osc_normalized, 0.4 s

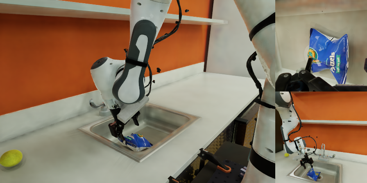R 519 -74 110, -3 -41 -91, 4 91 -41, 88. Camera -19 498 526, 63 -72 -29, -75 -66 0

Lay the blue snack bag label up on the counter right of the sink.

[0.004, -0.004, 0.001, -0.001, -0.003, 0.002, -1.00]
